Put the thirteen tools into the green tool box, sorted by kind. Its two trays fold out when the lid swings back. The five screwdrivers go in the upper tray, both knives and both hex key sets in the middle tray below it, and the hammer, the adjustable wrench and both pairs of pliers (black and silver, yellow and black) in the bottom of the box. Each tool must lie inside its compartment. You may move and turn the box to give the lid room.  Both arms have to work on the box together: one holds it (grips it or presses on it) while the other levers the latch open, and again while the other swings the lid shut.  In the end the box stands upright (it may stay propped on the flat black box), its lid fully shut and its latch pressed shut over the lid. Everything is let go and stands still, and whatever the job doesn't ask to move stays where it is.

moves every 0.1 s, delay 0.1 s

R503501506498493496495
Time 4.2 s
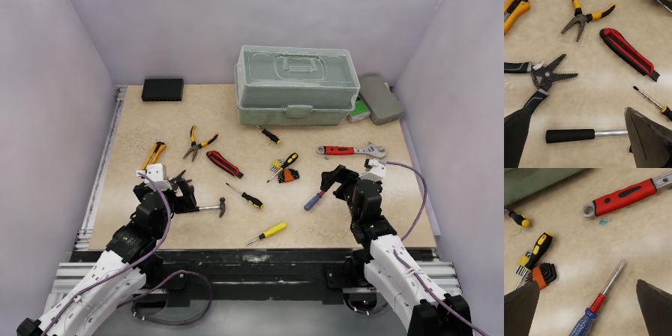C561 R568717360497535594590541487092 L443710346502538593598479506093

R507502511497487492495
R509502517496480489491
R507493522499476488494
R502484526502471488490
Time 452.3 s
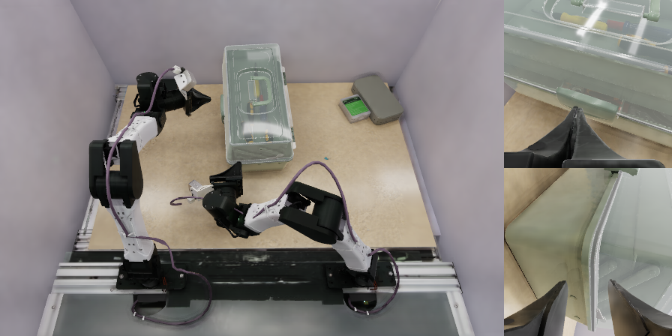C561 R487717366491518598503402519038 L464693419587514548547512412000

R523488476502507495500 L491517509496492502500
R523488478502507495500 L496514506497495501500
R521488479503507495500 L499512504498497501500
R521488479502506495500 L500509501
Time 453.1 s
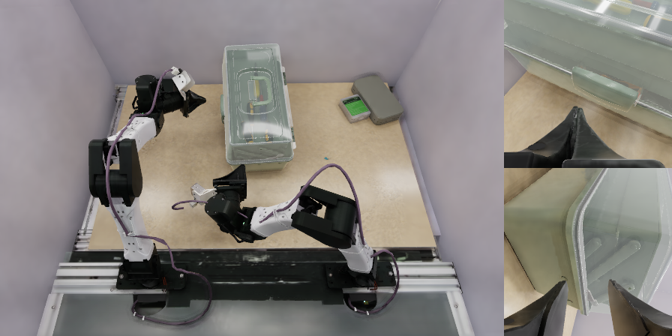C561 R491712362491519598503402520038 L461698422582518554553510416000

R516495484503506494500 L501498499
R516496485503506494500 L501498499
R515495485503506495500 L501498499
R515495485503506495500 L501498499
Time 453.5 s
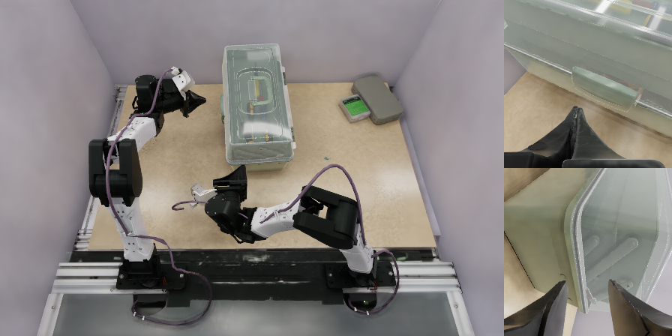C561 R492713362491519598503402519038 L461698422582518554553510416000

R514494487503506495500 L501498499
R512494491502506497500 L501498499
R510495497502506498500 L501498499
R508497499501504499500 L501498499
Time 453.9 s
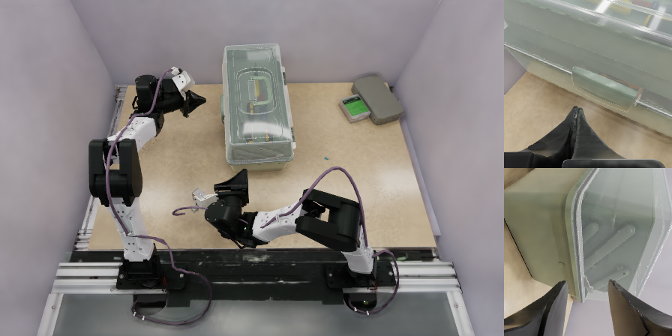C561 R494711358495518598500402518038 L461698422582518554553510416000

R504499500 L501498499
hold
hold
hold
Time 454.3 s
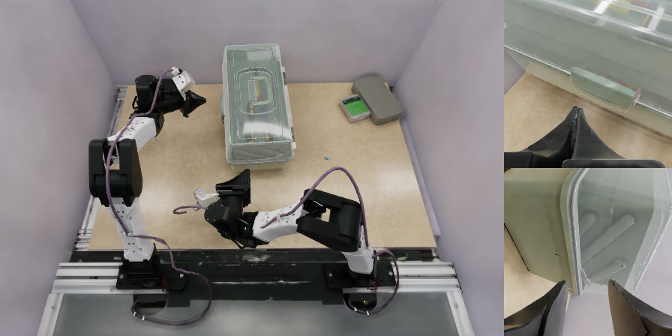C561 R495711358497517599499401517038 L461697421583518553552510415000

hold
hold
hold
hold
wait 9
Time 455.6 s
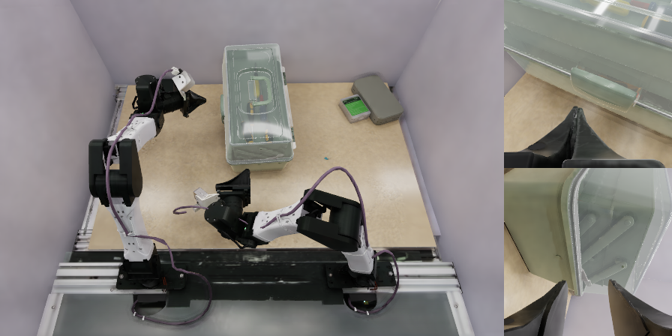C561 R495711358497517598500401517038 L461697421583517553552511415000

done
